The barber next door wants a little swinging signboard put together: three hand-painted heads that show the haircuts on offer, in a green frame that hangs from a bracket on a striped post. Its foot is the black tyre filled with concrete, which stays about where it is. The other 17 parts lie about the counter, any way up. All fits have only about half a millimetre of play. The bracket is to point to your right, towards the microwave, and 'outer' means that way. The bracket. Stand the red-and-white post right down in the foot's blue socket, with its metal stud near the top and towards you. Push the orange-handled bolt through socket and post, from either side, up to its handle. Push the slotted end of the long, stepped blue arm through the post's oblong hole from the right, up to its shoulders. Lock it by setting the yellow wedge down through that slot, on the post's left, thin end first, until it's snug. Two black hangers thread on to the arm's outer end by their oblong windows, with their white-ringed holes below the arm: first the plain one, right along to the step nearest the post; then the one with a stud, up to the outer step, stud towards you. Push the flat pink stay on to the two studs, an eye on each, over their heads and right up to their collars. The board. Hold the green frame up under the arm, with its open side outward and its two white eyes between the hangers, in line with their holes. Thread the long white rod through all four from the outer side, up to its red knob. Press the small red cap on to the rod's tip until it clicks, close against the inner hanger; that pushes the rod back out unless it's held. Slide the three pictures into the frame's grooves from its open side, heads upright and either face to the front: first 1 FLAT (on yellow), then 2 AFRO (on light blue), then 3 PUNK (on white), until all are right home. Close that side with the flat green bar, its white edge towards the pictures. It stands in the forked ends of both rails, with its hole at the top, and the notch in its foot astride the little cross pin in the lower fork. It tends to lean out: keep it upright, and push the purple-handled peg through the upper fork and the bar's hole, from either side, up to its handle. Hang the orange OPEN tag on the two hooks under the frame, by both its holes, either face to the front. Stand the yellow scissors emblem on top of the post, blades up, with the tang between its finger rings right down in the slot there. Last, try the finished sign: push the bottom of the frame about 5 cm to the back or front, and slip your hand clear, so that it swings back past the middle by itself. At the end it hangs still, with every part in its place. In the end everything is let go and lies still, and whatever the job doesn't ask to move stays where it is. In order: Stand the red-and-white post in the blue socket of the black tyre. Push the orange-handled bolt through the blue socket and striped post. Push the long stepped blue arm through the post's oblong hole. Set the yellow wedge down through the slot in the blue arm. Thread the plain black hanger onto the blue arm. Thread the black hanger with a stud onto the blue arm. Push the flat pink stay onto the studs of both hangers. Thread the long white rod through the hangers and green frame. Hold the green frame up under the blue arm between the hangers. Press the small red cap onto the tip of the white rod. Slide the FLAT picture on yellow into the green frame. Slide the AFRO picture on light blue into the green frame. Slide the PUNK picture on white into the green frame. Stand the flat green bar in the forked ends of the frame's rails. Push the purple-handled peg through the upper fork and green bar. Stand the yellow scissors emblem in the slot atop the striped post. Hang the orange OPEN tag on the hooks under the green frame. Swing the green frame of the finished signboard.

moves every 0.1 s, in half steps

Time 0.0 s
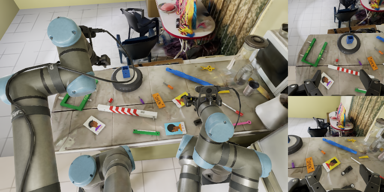C556 R559663363510558581599489495087 L442632378494587549600501509088

L503522501499490498468
L507544500498482497468
L513576501495468496469
L514590503494462494487
L517612504493452493500
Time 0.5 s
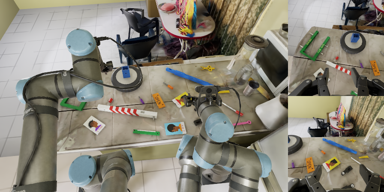C556 R559663363510558581599489495087 L444645378487589545596499529056

L519622504493448493500
L521630503492444491500
L521630503492444491500
L521632503492444491500
L523632502491446494500
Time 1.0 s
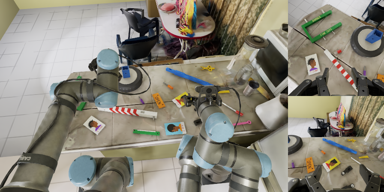C556 R559663363510558581599489495087 L449675379477592531574496568056

L523632502493446493500
L522630500492444491500
L521630503492444491500
L521628503490446492500
L520616501493452493500
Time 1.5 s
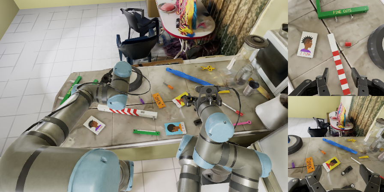C556 R559663363510558581599489495087 L454705379473595513538498593056

L517604501494456494500
L514580500497466495500
L513564501495474496500
L507532500498486497500
L503514501
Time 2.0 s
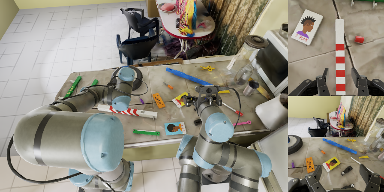C556 R559663363510558581599489495087 L456720379475597504516500599056

hold
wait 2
L495520503
L491540504
L488558503
L487560502
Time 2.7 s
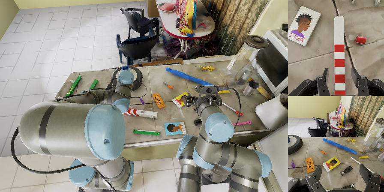C556 R559663363510558581599489495087 L455727380475597504516500599056

L487554502
L487548502
L493528500500500500460
L497514499500500500460
L500502500500500500460
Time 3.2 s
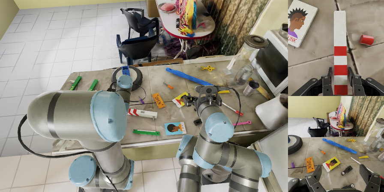C556 R559663363510558581599489495087 L453734380475597505516500599033

L500502500500500500462
L500502500500500500473
L500502500500500500473
L500502500500500500473
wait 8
L499480498
L499458498
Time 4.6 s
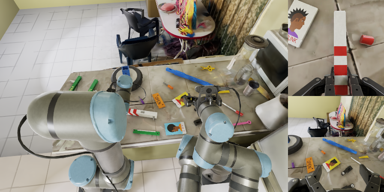C556 R559663363510558581599489495087 L453732380475597504516500599027

L502430506501500497490
L502422513500500493490
L506416534500496478490
L509416551500494464490
L514404572502492451490
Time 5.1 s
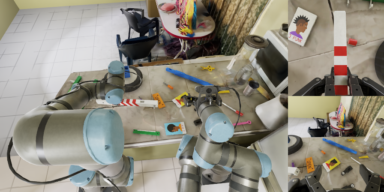C556 R559663363510558581599489495087 L454715387490599504513498599027

L514394577503492446490
L515384581502490444490
L513382579502490444490
L515380581500490445490
L513384579500492445490
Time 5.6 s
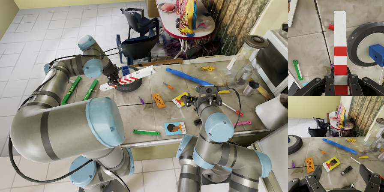C556 R559663363510558581599489495087 L458689405534594505503493600027

L515386581501490442490
L514386584501490440490
L514392588500490438490
L515396593501490435490
L516420590502490437490
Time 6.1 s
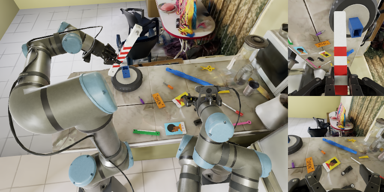C556 R559663363510558581599489495087 L461664424574567510492494600027

L514436588500488438490
L513466579500490445490
L510482574500492448490
L508506559502494458490
L505516552502494466490
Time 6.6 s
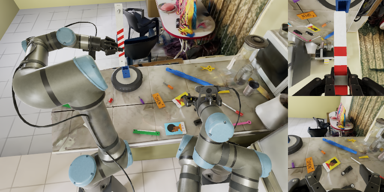C556 R559663363510558581599489495087 L464658440593534515484499599027

L504532528500496481490
L501538516499498491490
L501528502
L501512502
hold
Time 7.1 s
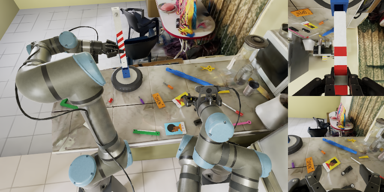C556 R559663363510558581599489495087 L464664444595526517482500598027

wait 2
L502506499
L503510501
L503514501
L503514501
L502510499
L502510499
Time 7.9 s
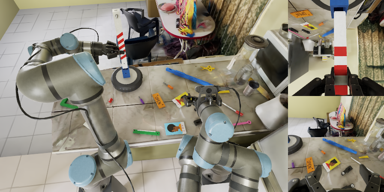C556 R559663363510558581599489495087 L465666444595526517482500598027

L502510499
L502512499
L502510499
L500508500
L500508500
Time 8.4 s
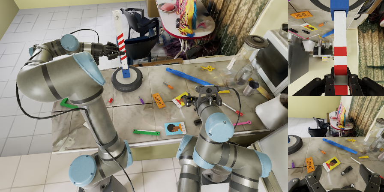C556 R559663363510558581599489495087 L465668444595526517482500598027

L500508500
L502508499
L502506499
L502506499
L500506500
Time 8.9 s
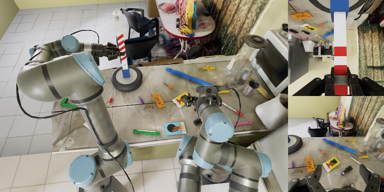C556 R559663363510558581599489495087 L465669444595526517482500598027

L500508500
L500508500
L500508500
L500508500
L500506500
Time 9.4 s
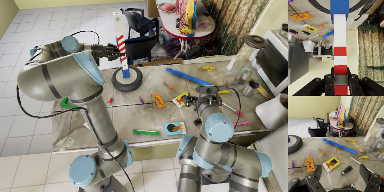C556 R559663363510558581599489495087 L465670444595526517482500598028

L500504500
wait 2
L502514499
L500526500
L500532500
L500522500
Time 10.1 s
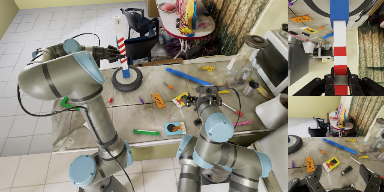C556 R559663363510558581599489495087 L465674444595526517482500598028

L500520500
L500520500
L500524500
L499520498
L499518498
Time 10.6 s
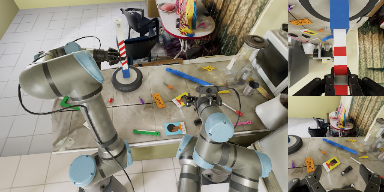C556 R559663363510558581599489495087 L465679444595526517482500598028

L500512500
L500514500
L500512500
L500514500
L500512500
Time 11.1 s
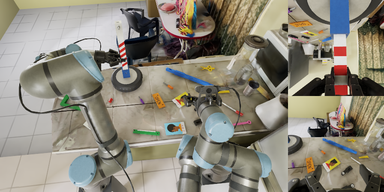C556 R559663363510558581599489495087 L465682444595526517482500598028

L499512498
L499510498
L499510498
L500508500
L500508500
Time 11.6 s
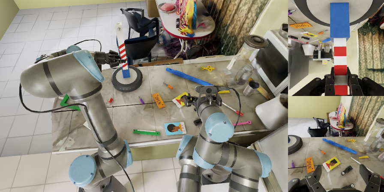C556 R559663363510558581599489495087 L465684444595526517482500598028

L500506500
L500506500
L499504498
L499506498
L500506500
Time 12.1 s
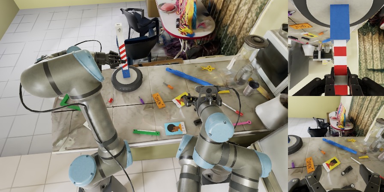C556 R559663363510558581599489495087 L465685444595526517482500598028

L500506500
L500506500
L499506498
L500506500
L500506500
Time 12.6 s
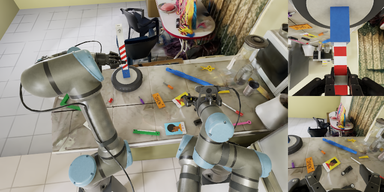C556 R559663363510558581599489495087 L465686444595526517482500598028

L500506500
L499504498
hold
hold
hold
L500500500500500500520
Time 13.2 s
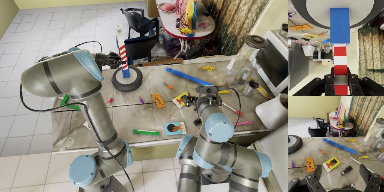C556 R559663363510558581599489495087 L465686444595526517482500598028

L500500500500500500520
L500500500500500500520
L500500500500500500513
hold
hold
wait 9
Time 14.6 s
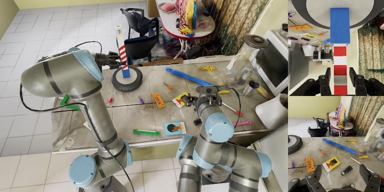C556 R559663363510558581599489495087 L465686444595526517482500598047

R506500520500500500460 L483496496
R512500540500500500460 L465492494
R521502565500500500460 L444484491
R524504577500500500475 L436482489
R520512578498498501491 L441484490
